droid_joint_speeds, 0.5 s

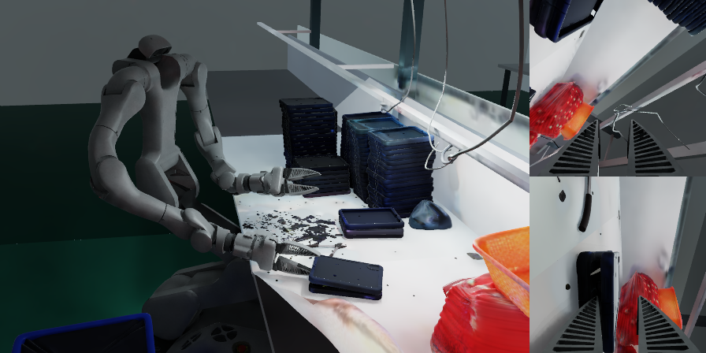R joints -78 -54 -49 -93 -30 -25 -25, 651 -290 57, 99 10 -13, 13 2 99, 51. L joints 84 22 54 -103 -147 -25 -42, 575 -13 204, 96 -16 22, -7 63 78, 41. Camera 1001 -1668 841, -32 88 -34, 94 34 0

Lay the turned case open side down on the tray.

[-0.10, -0.07, 0.02, -0.10, 0.02, -0.04, -0.05, 0.56, 0.00, 0.00, 0.00, 0.00, 0.00, 0.00, 0.00, 0.65]
